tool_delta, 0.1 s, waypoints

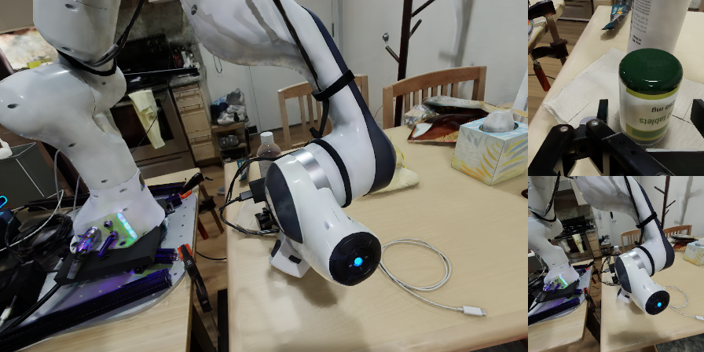R -28 406 517, -27 42 87, 96 0 30, 77. Camera 480, -9 52 85, 99 17 0

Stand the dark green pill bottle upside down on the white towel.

R498500425499500501499
